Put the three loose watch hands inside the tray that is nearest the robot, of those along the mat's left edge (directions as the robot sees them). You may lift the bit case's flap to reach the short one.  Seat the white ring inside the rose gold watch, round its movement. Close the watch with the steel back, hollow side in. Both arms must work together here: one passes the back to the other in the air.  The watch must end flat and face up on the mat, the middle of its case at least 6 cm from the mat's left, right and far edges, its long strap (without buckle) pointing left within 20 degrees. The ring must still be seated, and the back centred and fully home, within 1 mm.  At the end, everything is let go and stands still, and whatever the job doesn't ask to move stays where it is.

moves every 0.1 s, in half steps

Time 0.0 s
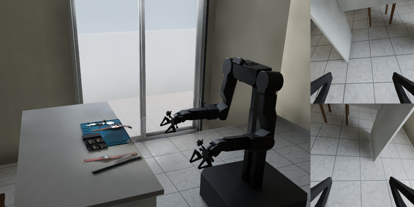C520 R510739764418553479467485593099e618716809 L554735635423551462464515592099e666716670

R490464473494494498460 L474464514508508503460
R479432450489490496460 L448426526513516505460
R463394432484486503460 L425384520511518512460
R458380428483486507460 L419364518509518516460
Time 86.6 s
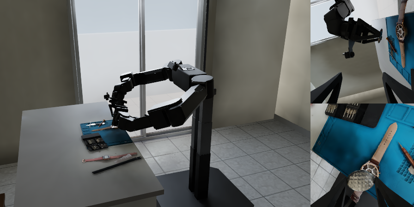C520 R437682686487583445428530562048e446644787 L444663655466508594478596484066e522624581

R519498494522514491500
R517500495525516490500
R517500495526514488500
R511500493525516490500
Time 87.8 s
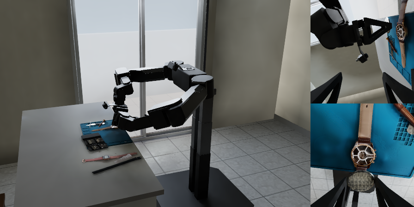C520 R443689689499600494460505591048e439631761 L444663655466508594478596484066e522625581

R491504495517514495500e499458455
R495498490507504498500e501468475
R485488495502502505500
R493492495
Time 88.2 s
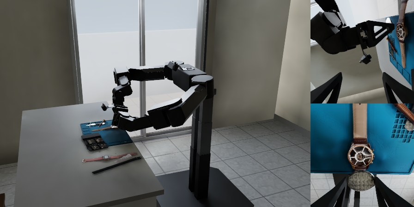C520 R443690689501600500464500593048e439626756 L444663655466508594478596484066e522625581

R496494494
R496492494
R498492495
R498494495
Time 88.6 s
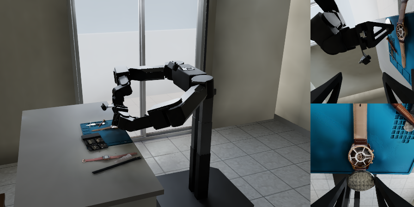C520 R442690688500600500464500593048e439626756 L444663655466508594478596484066e522625581

R499498497
hold
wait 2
R487506495
R477512492
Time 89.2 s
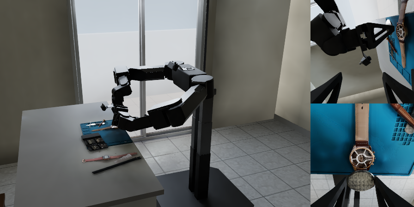C520 R441690688500600500463500593048e439626755 L444663655466508594478596484066e522625581

R475516493
R485512495
R492516497
R494520498
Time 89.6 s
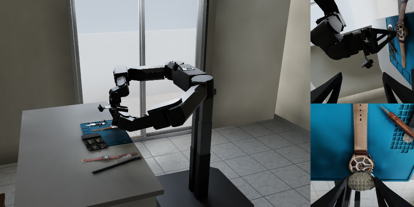C520 R438691687500600500464500593048e439626754 L444663655466508594478596484066e522625581

R494522498e499502496
R496524499e499504496
R498520499
R493516495
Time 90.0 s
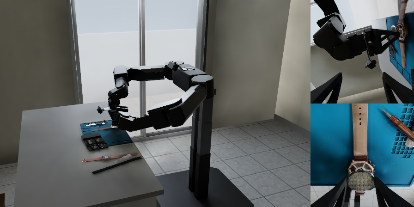C520 R436694686501600500464500593048e439626754 L444663655466508594478596484066e522625581

R496514499
R502512501
R504512501
R504512499
R504512501
R504512501
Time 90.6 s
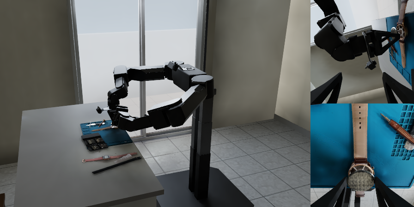C520 R435694686500600500464500593048e439626753 L444663655466508594478596484066e522625581

R506512502
R504508501
hold
hold
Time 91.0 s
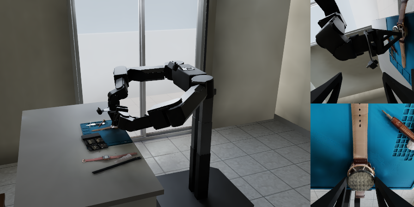C520 R436695686501600501464500593048e439627753 L444663655466508594478596484066e522625581

hold
R499502497497500501505
R499504497
R500508500
R498510499
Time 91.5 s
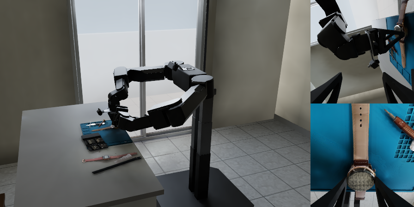C520 R436697686500600500464500593048e439628753 L444663655466508594478596484066e522625581

R497512501
R497514501
R497512501
R497510501
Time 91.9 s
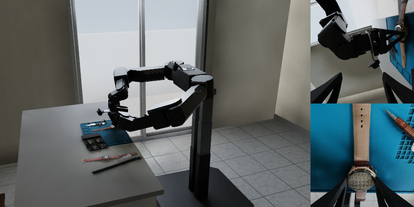C520 R436697686500600499464501593048e439629754 L444663655466508594478596484066e522625581

R497510503
R497510503
R497510503
R497510503
R497510503
R497510503
R497510503
R497510503
R497510503
R497510503
R497510503
R497504503503502499514
R497498503503502499510
R497486501500502500505
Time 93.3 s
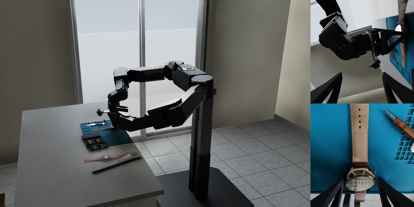C520 R436698686500600500464500593058e439629753 L444663655466508594478596484066e522625581

R498472499
R498470499
R494468500
R494474500499500504495
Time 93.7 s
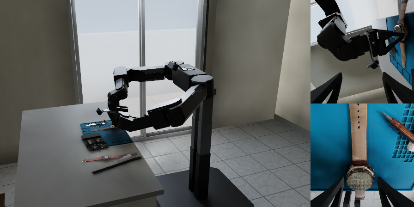C520 R435696686500600501465500594057e439628753 L444663655466508594478596484066e522625581

R496480499499500502495
R496482499499500502490
R496482499497498501490
R495482496497498501490
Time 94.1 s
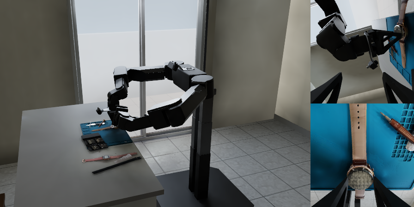C520 R435695686501600501465500594043e439627753 L444663655466508594478596484066e522625581

R496484499499500502490
R497488501499500502490
R500494500498500499495
hold
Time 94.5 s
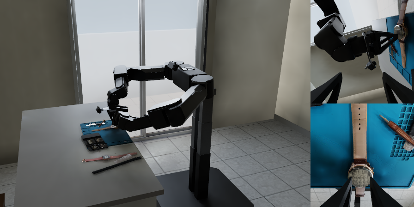C520 R435694686500600500464500593030e439626753 L444663655466508594478596484066e522625581

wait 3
R500504500
R500510500
R500516500
R499518502
R501524503
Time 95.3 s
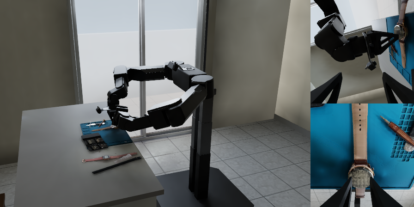C520 R435694686499600500464500593030e439626753 L444663655466508594478596484066e522625581

R503526503
R501526503
R499526502
R501524503
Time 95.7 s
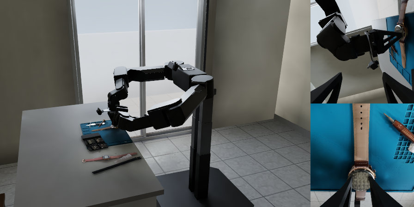C520 R435696685500600499464500593030e439628754 L444663655466508594478596484066e521625581

R503522503e499506496
R505522504e499506496
R502520505
R500518506
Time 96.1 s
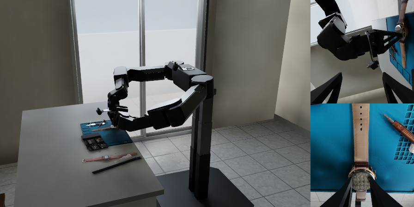C520 R435696685500600498464502593030e439628754 L444663655466508594478596484066e521625581

R501518504
R501518504
R501518504
R501518504
R501518504
R501518504
R500518506
R501518504
R501520504
R502524505
R502526505
R502528505
R504528506
R502522505
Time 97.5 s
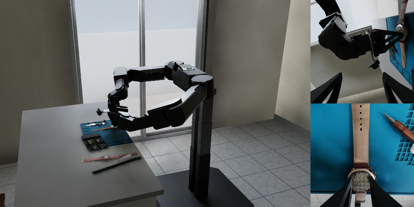C520 R435697685499600498464501593030e439628754 L444663655466508594478596484066e521625581

R502522505
R502522505
R502522505
R504522506
R502520505
R502522505
R502522505
R504522506
R504522506
R502522505
R502522505
R504498506
R504476506
R494470500502500501522
R479470493501500504522
